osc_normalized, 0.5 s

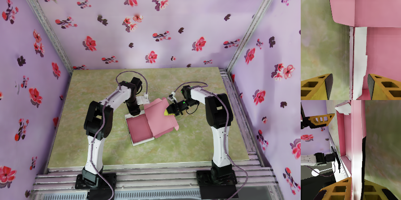R 346 -70 75, -27 87 -40, 12 -38 -92, 1. L 391 115 60, 7 -9 -99, -96 -29 -4, 44. Camera -150 43 986, 55 -2 -84, -3 -100 1

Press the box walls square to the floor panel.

[0.000, 0.000, 0.000, 0.000, 0.000, 0.000, 1.00, 0.023, 0.008, -0.098, -0.002, 0.008, -0.001, 0.05]
